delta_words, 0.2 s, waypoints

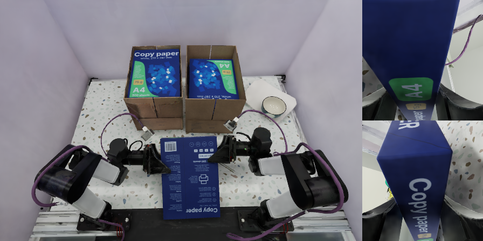R 98 715 285, -100 3 5, 5 87 49, 50. L -60 731 252, 100 3 0, 2 -84 -53, 48. Camera 851, -1 84 54, 100 2 0

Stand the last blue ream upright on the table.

R left 1 up 6 away 8 tipaway 2 cw 1 close 40 L right 1 up 8 away 4 tipaway 2 close 43
